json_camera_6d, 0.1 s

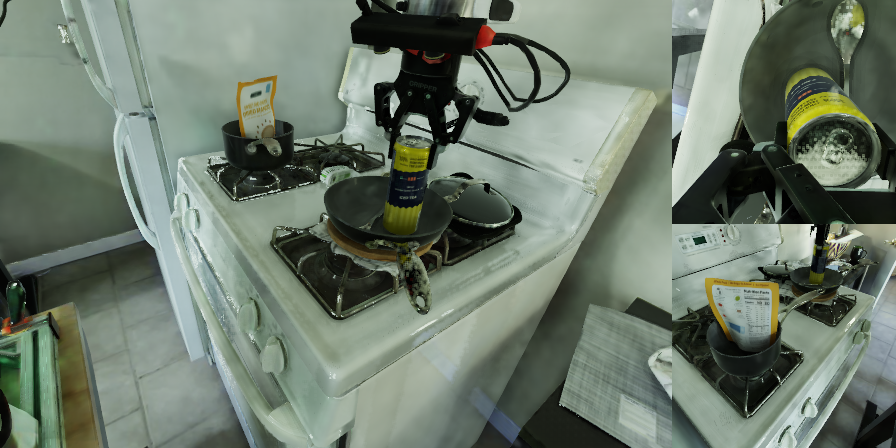R 112 -97 481, -5 85 53, -81 -34 48, 58. Camera 341, 4 -85 -53
{"arm": {"position": [0.112, -0.097, 0.481], "rotation": [-0.585, 0.403, -0.704, -0.809, -0.342, 0.477], "gripper": 0.058}}

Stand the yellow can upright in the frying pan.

{"arm": {"position": [0.114, -0.099, 0.482], "rotation": [-0.585, 0.401, -0.705, -0.810, -0.341, 0.478], "gripper": 0.017}}
